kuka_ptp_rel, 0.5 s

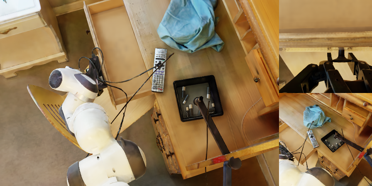R joints 5 70 1 -70 -42 137 -53, 731 -2 -103, 12 -42 -90, -99 -5 -11, 33. Camera 290 -54 1265, 24 -7 -97, -28 -96 0

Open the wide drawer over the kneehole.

PTP_REL {A1 0.41, A2 0.27, A3 1.34, A4 0.72, A5 0.72, A6 -0.53, A7 -0.19}
GRIP(0.0)
